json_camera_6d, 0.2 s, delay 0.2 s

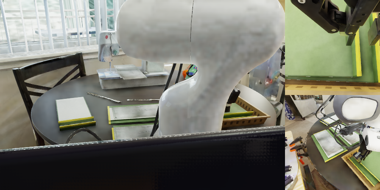R 308 47 982, 0 95 32, 21 31 -93, 27. Camera 433, 0 -94 -34
{"arm": {"position": [0.308, 0.047, 0.982], "rotation": [0.977, -0.068, 0.204, 0.214, 0.310, -0.926], "gripper": 0.027}}

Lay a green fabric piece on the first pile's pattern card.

{"arm": {"position": [0.313, 0.052, 0.986], "rotation": [0.980, -0.072, 0.185, 0.198, 0.334, -0.921], "gripper": 0.027}}
